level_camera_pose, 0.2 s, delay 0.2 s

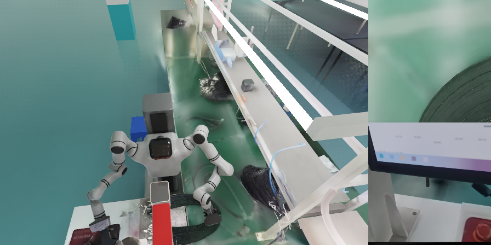R -398 1205 169, 32 60 -74, -92 1 -39, 66. L 184 1298 387, 26 97 2, -96 26 -10, 0. Camera 1341, 0 72 69, 100 0 0
R400801292532560426408501461066 L546825347526597502404526490000

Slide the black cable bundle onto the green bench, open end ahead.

L551824347524597502404524487000
